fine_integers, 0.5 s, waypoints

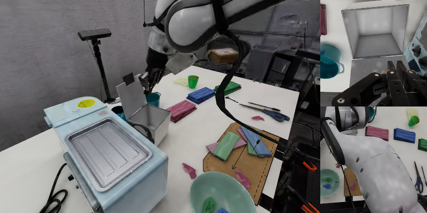R 720 218 250, 29 10 -95, -12 99 6, 10. Camera 347 580 523, 55 -63 -55, -76 -65 0
71973,21839,24980,-1618,28304,1142,1031

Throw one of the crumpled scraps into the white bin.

56024,22883,14493,2199,30502,690,5315
